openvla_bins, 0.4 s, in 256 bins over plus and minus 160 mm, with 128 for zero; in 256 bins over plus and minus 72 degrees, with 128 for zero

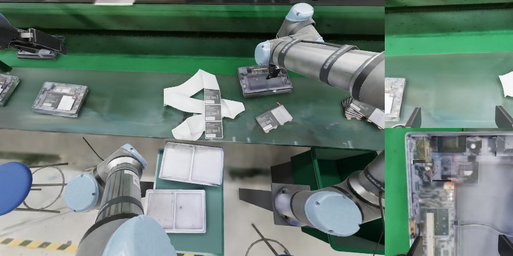R 389 -299 840, 4 34 94, 12 93 -34, 88. L -391 -214 434, 6 -15 99, 100 8 -5, 87. Camera 753, -4 -34 -94

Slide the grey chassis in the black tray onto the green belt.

127 122 130 128 128 128 255 128 128 128 128 128 128 254
